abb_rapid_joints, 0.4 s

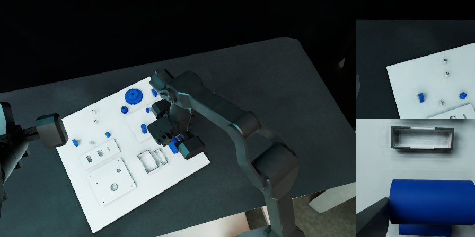R joints 25 119 96 -66 -12 -84, 349 -54 67, -8 18 -98, 95 33 -2, 53. L joints 1 69 74 -43 0 -1, 354 258 294, 79 1 -62, 2 -100 1, 86. Camera 20 -1 807, 47 -10 -88, -23 -97 -2
T_ROB_R: MoveAbsJ [24.6,119.5,96.0,-66.4,-11.7,-84.5], vmax, fine, tool0;
T_ROB_R: g_MoveTo 53.3;
T_ROB_L: MoveAbsJ [1.2,69.4,74.2,-43.2,0.2,-0.5], vmax, fine, tool0;
T_ROB_L: g_MoveTo 86.0;

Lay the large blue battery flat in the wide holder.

T_ROB_R: MoveAbsJ [30.3,120.2,98.0,-66.3,-11.9,-78.3], vmax, fine, tool0;
T_ROB_R: g_MoveTo 42.6;
